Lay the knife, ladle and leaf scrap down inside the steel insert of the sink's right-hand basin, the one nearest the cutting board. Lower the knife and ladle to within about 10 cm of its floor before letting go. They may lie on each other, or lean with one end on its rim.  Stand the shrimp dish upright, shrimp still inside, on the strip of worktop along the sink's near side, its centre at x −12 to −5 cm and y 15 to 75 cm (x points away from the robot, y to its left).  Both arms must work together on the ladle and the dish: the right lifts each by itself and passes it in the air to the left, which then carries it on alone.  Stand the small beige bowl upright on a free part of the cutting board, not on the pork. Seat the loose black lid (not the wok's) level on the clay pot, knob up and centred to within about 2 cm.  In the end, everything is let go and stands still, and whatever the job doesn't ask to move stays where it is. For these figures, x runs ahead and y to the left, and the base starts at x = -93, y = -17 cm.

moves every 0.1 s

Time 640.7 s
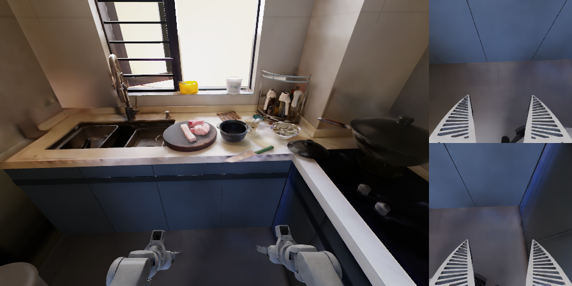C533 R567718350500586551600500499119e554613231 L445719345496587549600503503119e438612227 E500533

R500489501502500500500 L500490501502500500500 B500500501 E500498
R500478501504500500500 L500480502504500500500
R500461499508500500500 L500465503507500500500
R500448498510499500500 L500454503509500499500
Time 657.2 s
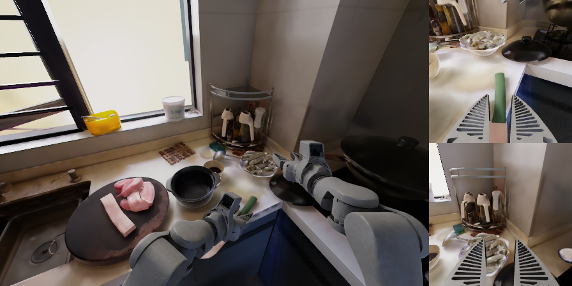C534 R567605380500534594600500500059e554612230 L530646348552557563578500437046e430610236 E500533

L504502506500500499460
L501501502500500500460
L499501501500500500474
L499501500500500500474
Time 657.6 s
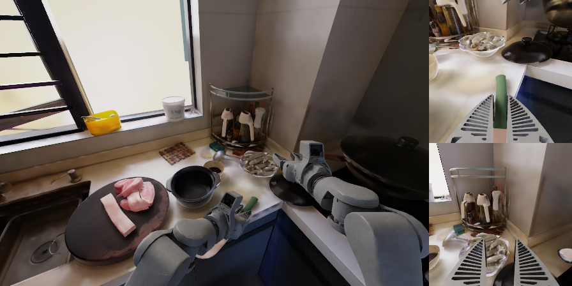C534 R567605380500534594600500500059e554612230 L531646349552557564578500437026e431610237 E500533

L499501500500500500474
L499497500
L499492500
L494483501
L490475504
L491476504
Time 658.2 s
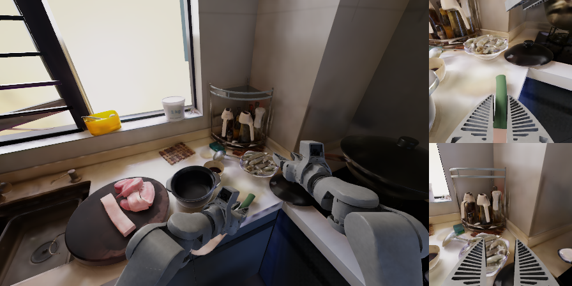C534 R567605380500534594600500500059e554612230 L527640349551558564578500437026e430610239 E500533

L494481502
L498488501
L501493500
L502495500
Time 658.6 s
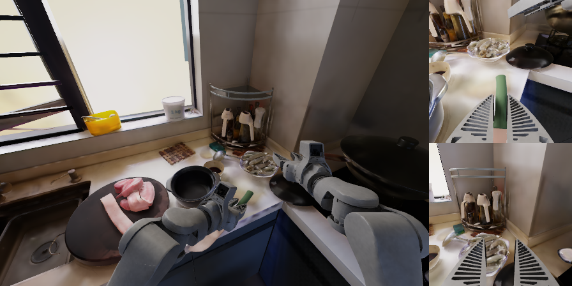C534 R567605380500534594600500500059e554612230 L526637350551558564578500437026e430610240 E500533

L502496500
L502496500
L502496500
L501496500
L501498500
hold
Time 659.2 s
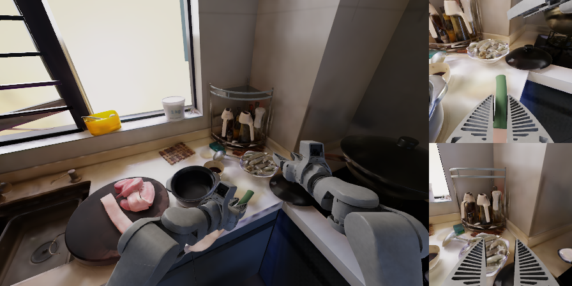C534 R567605380500534594600500500059e555612231 L526637350552557564578500437027e429610240 E500533

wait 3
R493504505499496500494 L491496498500499499490
R485508510497492500494 L482492496500497497490
R473515518494485501484 L468485491501495495490
R463517524493479501487 L458481486501494494490
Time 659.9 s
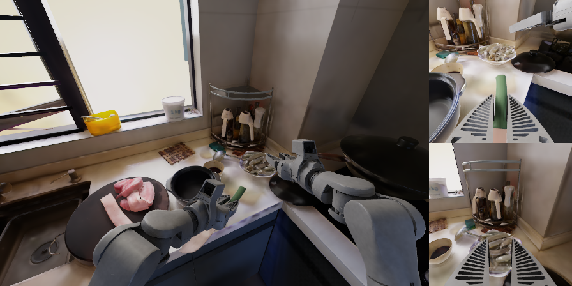C534 R558610385484539591599502517042e562612239 L515631349551553567581497441027e426608231 E500533

R459517528491476500486 L451480484501493494490
R457518529489474500493 L448480483501492494490
R458514528489474499500 L446484486501492495490
R462511525489475498500 L445487488500493496490
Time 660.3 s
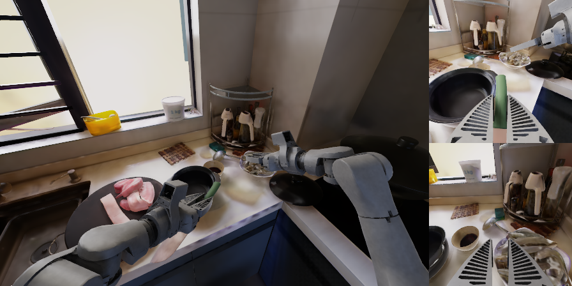C534 R537619394452552570585509552031e578606263 L492623345547548574587492451027e421602211 E500533

R464511522487478498500 L443491492499494497490
R466511522486480497500 L443493495499495499490
R471507520487483497500e510451563 L442496499498495500490
R477501520490487497500e501452555 L442498501497495501490
